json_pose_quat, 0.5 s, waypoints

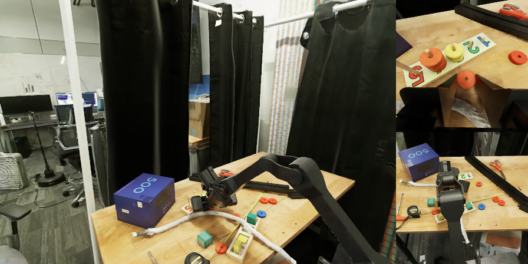R 567 -60 15, 61 -34 -72, -48 -87 0, 33. Camera 51 474 541, 71 -65 -25, -68 -73 -3
{"arm": {"position": [0.567, -0.060, 0.015], "rotation": [0.094, 0.898, -0.232, 0.363], "gripper": 0.033}}

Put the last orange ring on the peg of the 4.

{"arm": {"position": [0.576, -0.049, 0.075], "rotation": [0.063, 0.915, -0.142, 0.373], "gripper": 0.026}}
